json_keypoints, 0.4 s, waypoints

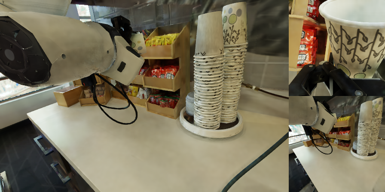R 537 -180 317, 91 40 -6, 2 12 99, 68. Camera 202 -516 338, 66 64 -38, 66 -74 -12
{"arm": {"points": [427.4, -228.1, 324.9, 536.2, -184.8, 273.7, 537.7, -174.5, 360.8]}}

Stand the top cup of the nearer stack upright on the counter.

{"arm": {"points": [407.4, -148.8, 231.6, 475.6, -59.6, 170.5, 526.5, -102.8, 227.5]}}
